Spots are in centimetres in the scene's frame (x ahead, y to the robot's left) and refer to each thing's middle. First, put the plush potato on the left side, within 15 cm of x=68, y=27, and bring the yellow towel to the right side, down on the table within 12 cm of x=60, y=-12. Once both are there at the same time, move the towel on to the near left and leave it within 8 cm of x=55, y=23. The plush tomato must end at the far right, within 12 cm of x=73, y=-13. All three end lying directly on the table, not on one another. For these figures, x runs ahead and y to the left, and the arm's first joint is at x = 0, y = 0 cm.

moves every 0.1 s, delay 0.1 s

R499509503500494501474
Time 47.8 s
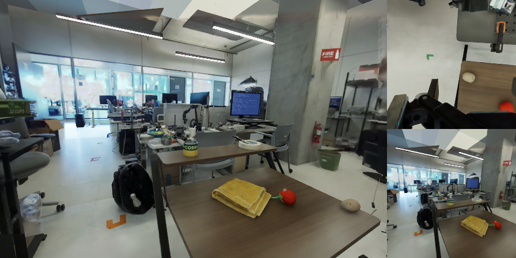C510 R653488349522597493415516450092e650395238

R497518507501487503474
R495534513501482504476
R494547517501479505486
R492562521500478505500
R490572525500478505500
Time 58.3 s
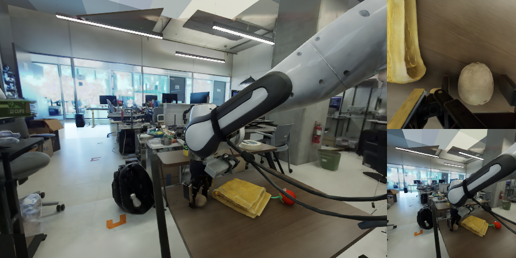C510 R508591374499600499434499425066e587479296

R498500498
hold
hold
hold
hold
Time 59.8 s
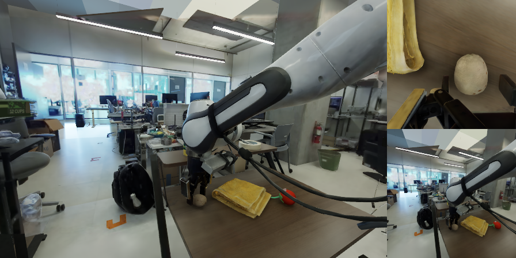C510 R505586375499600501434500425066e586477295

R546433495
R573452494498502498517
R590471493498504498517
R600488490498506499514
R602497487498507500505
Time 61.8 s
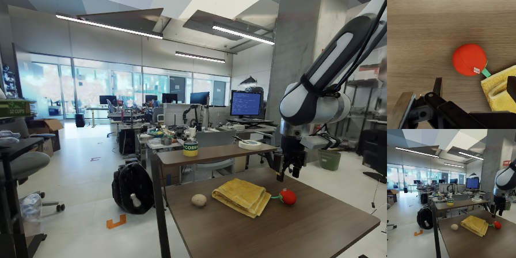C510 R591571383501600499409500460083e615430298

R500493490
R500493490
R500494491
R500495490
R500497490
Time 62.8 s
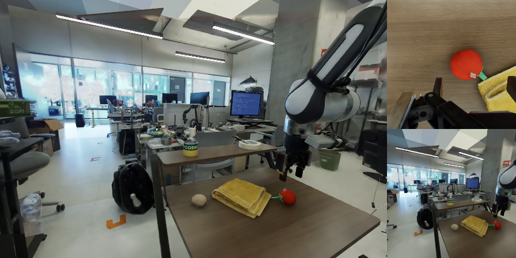C510 R591569380500600500408500460083e616426296

R500502503
R500502503
R500502503
R500502503
R500502503
R500502503
R500502503
R500502503
R500502502
R500502502
R500502501
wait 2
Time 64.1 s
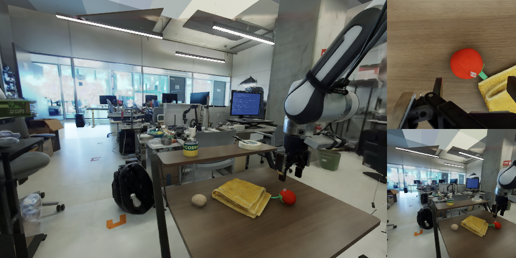C510 R591570381500600500408500460083e616427297

hold
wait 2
R502503499499490500500
R503507498499480500500
R503509498499471500500
R503509499499467501500
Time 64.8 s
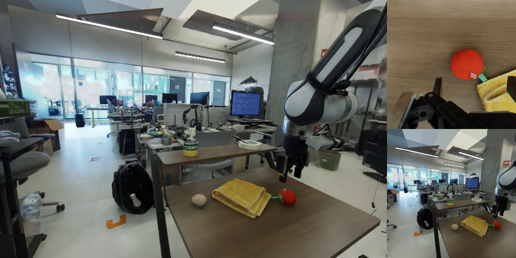C510 R591571381501600500413501451083e616427297

R502512501500475501500
R501515502500485502500
R500524502500492502500
R499532502500495501500
R499535502500496501500
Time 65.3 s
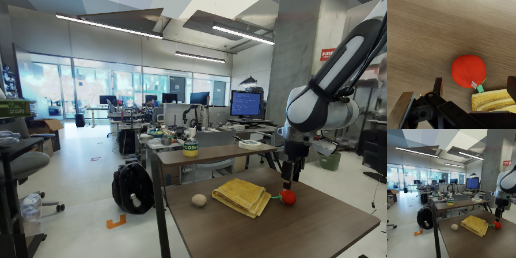C510 R592576380501600499425500434083e618430300

R498534503500496501500
R498527504501496502500
R499519504501497502500
R499511504501497502500
R500506504500497502500
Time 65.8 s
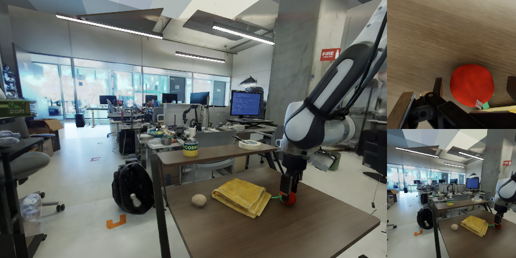C510 R592587380502600499426501433083e616437304

R499502503500497502460
R499500503500497502460
R500500502500497501460
R500500501500497501460
R500501500500498501460
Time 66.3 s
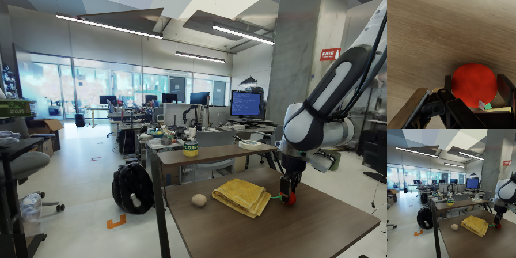C510 R592588380501600500426501432056e616438305

R500501500500498501460
R500501500500499501460
R500500500500499501460
R500500500500500501460
hold
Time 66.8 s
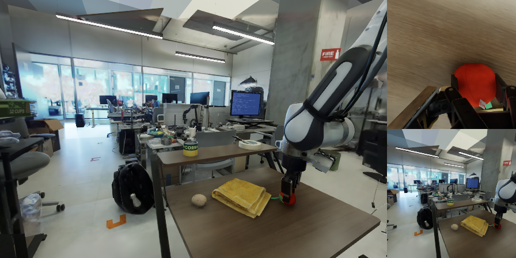C510 R592588380500600499428500431047e617438305

hold
hold
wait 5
R499491499
R500482500
R502466508
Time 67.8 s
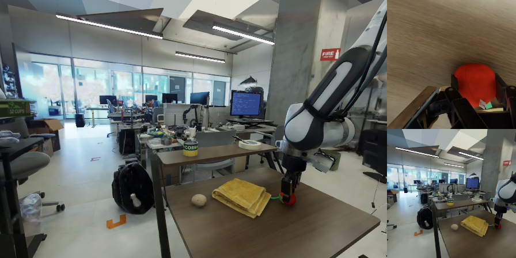C510 R592588381500600500427500431047e617438305

R505452515
R514451534499501499490
R522455549498502499490
R527470561498503498490
R529485568498503498490
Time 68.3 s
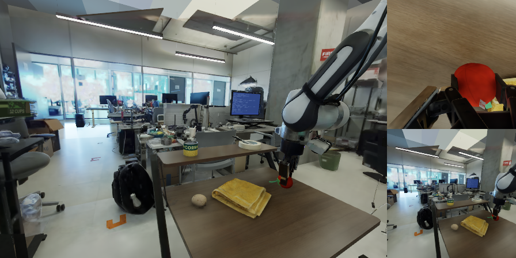C510 R594575392499600502426500432047e620435305

R526499567498503498490
R522509566498502498490
R517520559498502498490
R513525554498502498490
R508531543498503498490
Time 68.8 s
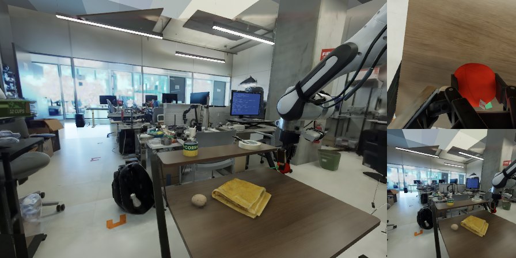C510 R604572414499600501423500436047e625447312

R505534534499503498490
R501533523
R499530515
R498522509
R499515506
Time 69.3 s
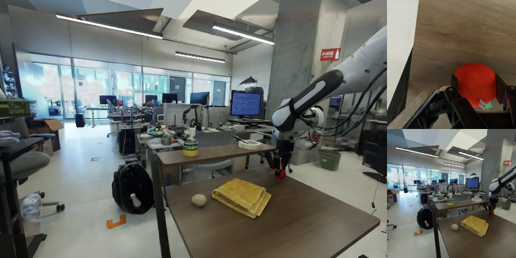C510 R606585423499600501422500437047e627464317

R499507504498502499534
R500501503498502499534
R500498502498502498534
R500498501498501498526
R500498500498501498517
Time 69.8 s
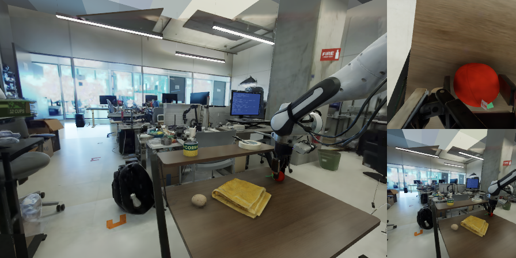C510 R606588424498600501422500437067e627469318

R500498500498501498508
hold
hold
hold
hold
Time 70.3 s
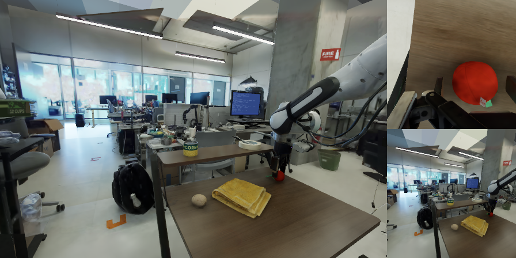C510 R605587424499600499422498438081e627470318

hold
hold
hold
hold
hold
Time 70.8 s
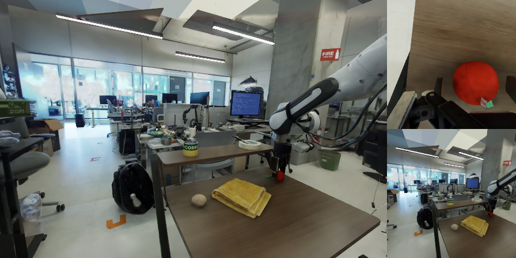C510 R605588424500600499422499438081e626471318

hold
hold
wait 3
R500491499
R500482499
R499464498
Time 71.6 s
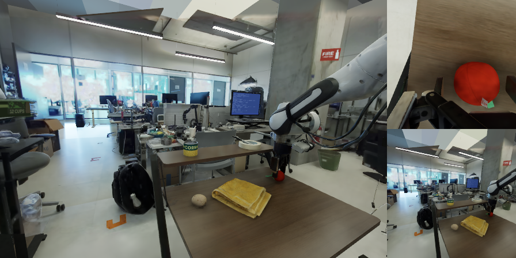C510 R606587425500600500422500438081e626470318

R498448496
R484440484499506500500
R471437472499511500500
R453454458498515500472
R443472447498516500472
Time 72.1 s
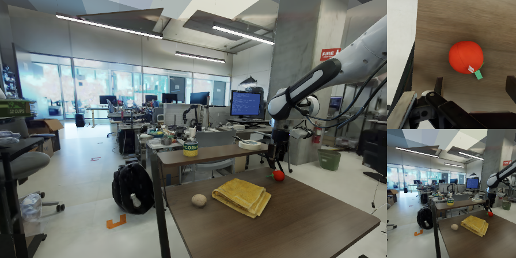C510 R600571426500600502418501443079e624460316

R438488442498517500475
R439497443499517500485
R444499449500518501494
R448498453500518501500
R454496459500519502500
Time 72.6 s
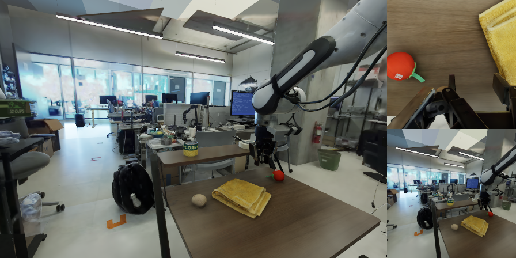C510 R575567408502600500408502461053e612449308

R458495463501519502500
R462495468501519503500
R466496471501519503500
R471496474501519503500
R475496477500519503500
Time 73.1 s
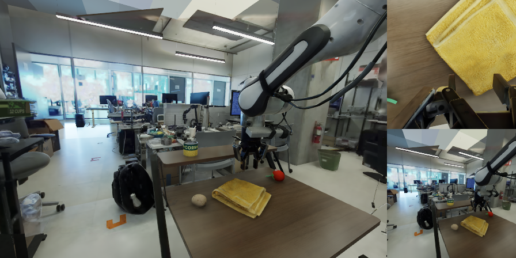C510 R558567397503600500402503483053e604446302

R481496481500519503500
R485496484500519503500
R492497488500514503500
R496497491500509503500
R499497493499505503500
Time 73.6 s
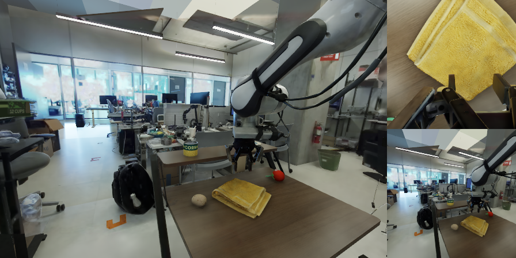C510 R550566393503600501400503503053e599445299

R501497494499503503500
R500497494499502503500
R500497493499502503500
R500497493500501503500
R500497495
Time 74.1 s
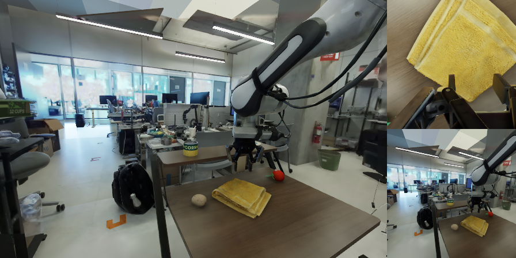C510 R551566392502600500400502507053e599445299

R500498496
R500499498
hold
hold
R500501502
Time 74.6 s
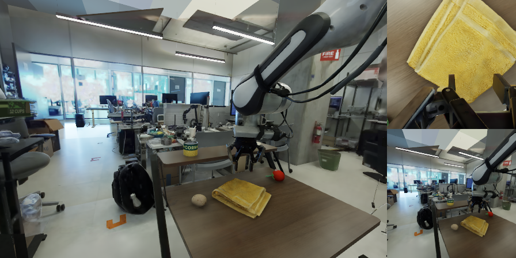C510 R551565390501600500400500508053e600443298

R499501502
R499501502
R499501502
R499501502
R499501502
R499501502
R499501502
R499501502
R499501502
R499501502
R499501502
R499501501
R499502501
R500502501
R500502501
R499510499
R498518498
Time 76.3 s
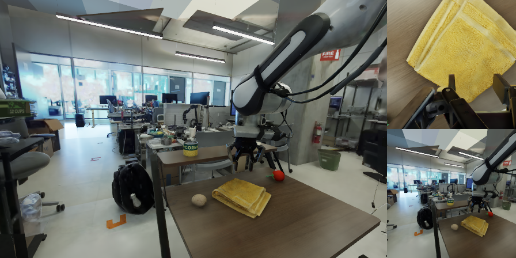C510 R551566391500600500400500507053e600443298

R498531497
R496541497
R496544498
R496542500499500501500
R496535501
